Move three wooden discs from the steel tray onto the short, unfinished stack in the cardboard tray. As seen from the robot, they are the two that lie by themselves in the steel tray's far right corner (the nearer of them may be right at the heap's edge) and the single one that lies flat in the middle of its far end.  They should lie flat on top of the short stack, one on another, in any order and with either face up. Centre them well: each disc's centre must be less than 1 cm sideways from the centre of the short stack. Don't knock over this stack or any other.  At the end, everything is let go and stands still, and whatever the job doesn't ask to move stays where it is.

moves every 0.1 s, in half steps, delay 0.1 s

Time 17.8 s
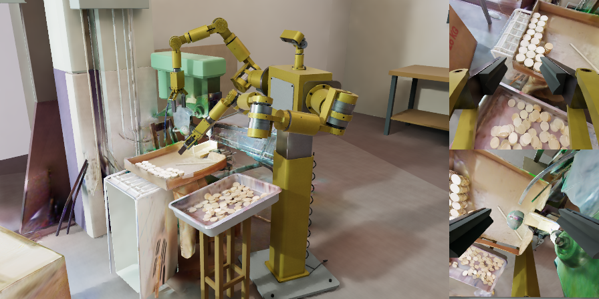C520 R437641796501600502541498591092e495524819 L454663685442574533544494590052e538587592

L510638461504498495500e515632459
L523652455e528638459
L537656452e543636460
L549650448e555624461
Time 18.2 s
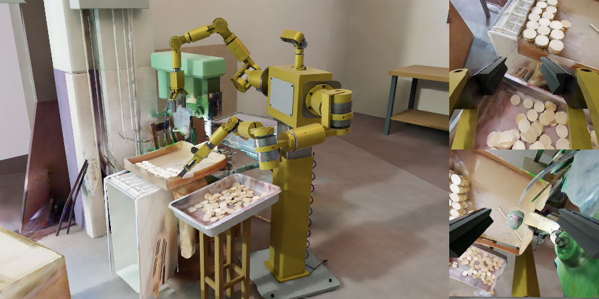C520 R437641796501600502541498591092e495524819 L457691677442574535544492590052e543613584

L558640447497498497500e560608465
L557620451495498496500e557588474
L551592466e547564481
L534556478e529536490
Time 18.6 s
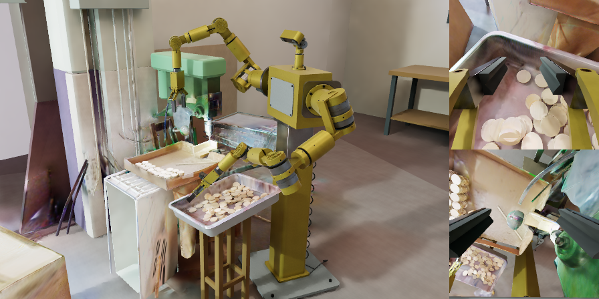C520 R437641796501600502541498591092e495524819 L467715668443575533543494590052e552631578

L515524488e511514498
L503506497
hold
hold
